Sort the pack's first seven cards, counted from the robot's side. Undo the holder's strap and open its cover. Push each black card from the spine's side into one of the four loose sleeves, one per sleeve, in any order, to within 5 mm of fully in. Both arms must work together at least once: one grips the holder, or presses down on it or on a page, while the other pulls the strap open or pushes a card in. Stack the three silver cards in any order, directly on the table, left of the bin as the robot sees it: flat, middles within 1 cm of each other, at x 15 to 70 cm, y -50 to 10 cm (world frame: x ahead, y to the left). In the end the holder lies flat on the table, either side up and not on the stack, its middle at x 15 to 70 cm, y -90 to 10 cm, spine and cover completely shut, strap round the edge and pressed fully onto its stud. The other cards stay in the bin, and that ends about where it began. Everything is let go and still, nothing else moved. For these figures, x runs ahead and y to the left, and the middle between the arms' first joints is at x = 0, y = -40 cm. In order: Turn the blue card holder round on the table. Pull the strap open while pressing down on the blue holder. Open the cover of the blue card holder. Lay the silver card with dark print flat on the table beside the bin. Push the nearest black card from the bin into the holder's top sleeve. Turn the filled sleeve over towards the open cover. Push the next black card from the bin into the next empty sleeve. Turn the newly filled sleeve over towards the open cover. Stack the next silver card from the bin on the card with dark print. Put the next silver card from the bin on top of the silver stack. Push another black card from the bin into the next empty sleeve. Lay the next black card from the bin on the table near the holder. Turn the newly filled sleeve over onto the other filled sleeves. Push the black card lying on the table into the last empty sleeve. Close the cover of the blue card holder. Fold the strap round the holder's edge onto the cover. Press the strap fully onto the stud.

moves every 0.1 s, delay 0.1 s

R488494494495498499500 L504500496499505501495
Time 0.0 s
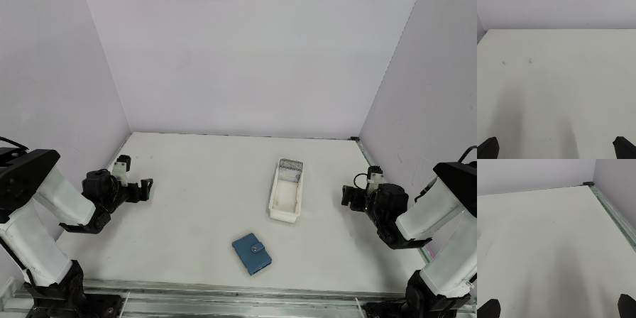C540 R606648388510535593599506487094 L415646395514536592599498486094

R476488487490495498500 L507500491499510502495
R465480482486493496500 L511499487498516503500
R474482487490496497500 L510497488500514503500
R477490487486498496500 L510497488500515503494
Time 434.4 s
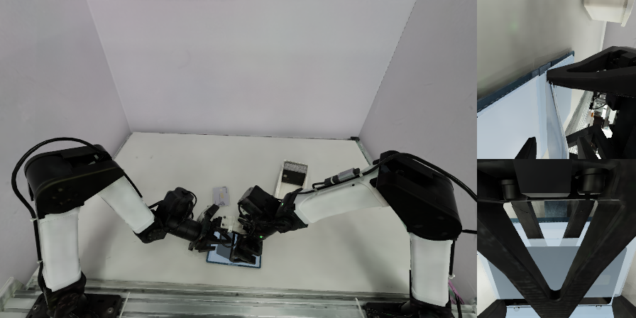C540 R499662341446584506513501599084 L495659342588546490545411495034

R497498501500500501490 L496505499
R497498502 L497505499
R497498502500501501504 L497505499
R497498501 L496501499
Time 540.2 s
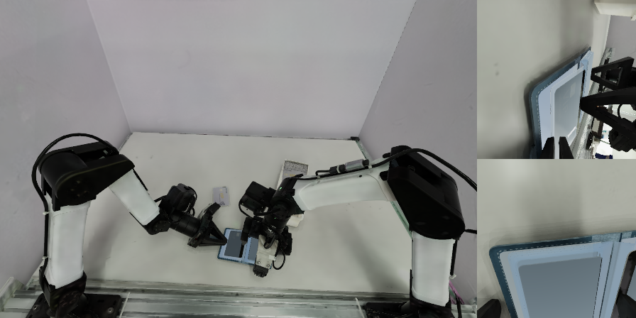C540 R518663341483598504405482524093 L493663345587545483544411490005

R502501499 L496507498498499503500
R502501498 L496507499498499503500
R501501498 L496507498498499503500
R501501498 L496507498498499503500
L496507499499499503500
L496507499498499503500
L496507498498499503500
L496507499499499503500
L496507498498499503500
L496507498498499503500
L496507499498499503500
L496507498498499503500
L496507498498499503500
R498500500 L496507498498499503500
R495501501 L496507499499499503500
R492500501 L496507499499499503500
R489499503 L496507498498499503500
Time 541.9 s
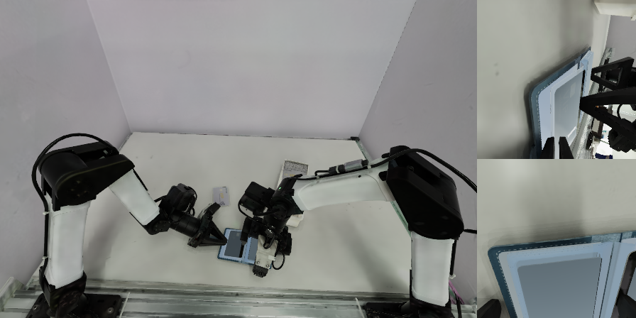C540 R518663340484599503404484524093 L493663345587545483544411490005

R490499502 L496507499498499503500
R490499502 L496507499498499503500
R490499503 L496507498498499503500
R491499503 L496507499498499503500
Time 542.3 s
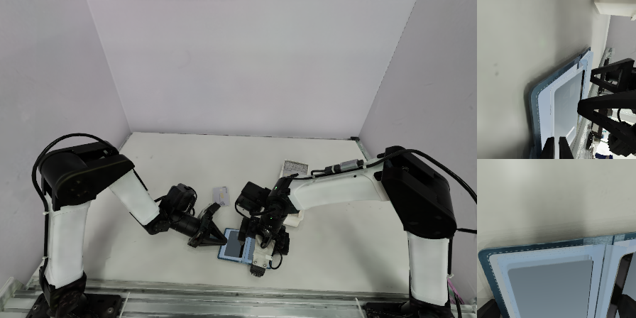C540 R517663340485599503404484524093 L493663345587545483544411490005

R492499503 L496507498498499503500
R492499503 L496507498498499503500
R492499503 L496507499498499503500
R492499503 L496507499498499503500
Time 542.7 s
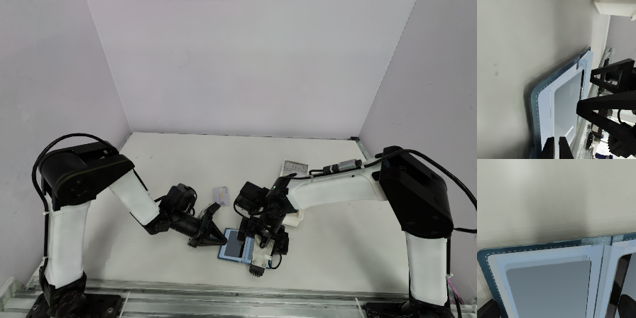C540 R517663340486599502404486524093 L493663345587545483544411490005

R492499503 L496507498499499503500
R492498503 L496507498498499503500
R492498503 L496507498498499503500
R492498503502499502500 L496507499498499503500
R493498503502499503500 L496507499498499503500
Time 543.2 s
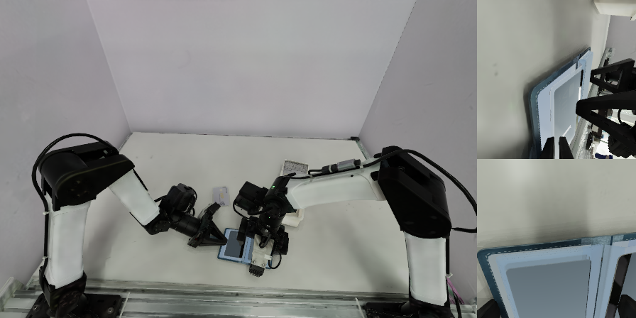C540 R517663340487599502404487524093 L493663345587545483544411490005

R493498503502499503500 L496507498498499503500
R493499503502500503500 L496507499499499503500
R493499503502500503500 L496507498498499503500
R492496503502499503500 L496507499498499503500
R492494503502499503500 L496507499498499503500
R492490503502499505500 L496507499499499503500
R492486503503499507500 L496507498498499503500
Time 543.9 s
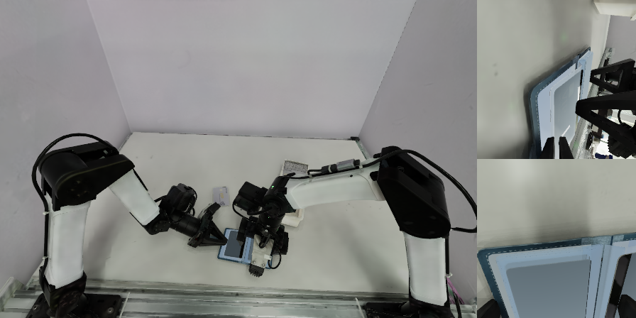C540 R517663340487599502404487524093 L493663345587545483544411490005

R493481503504499511500 L496507499498499503500
R493476502504499515500 L496507499498499503500
R492469502506499521492 L496507498499499503500
R492464502507499526492 L496507499499499503500
R492463503507499528480 L496507498498499503500
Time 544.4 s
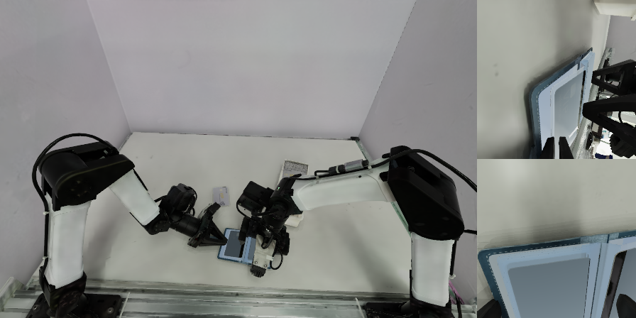C540 R517661339479598506405478524086 L493663345587545483544411490005

R489463505507499530486 L496507498498499503500
R487469507505499524491 L496507498498499503500
R484474509505499520500 L496507498498499503500
R484478509504499515500 L496507498498499503500
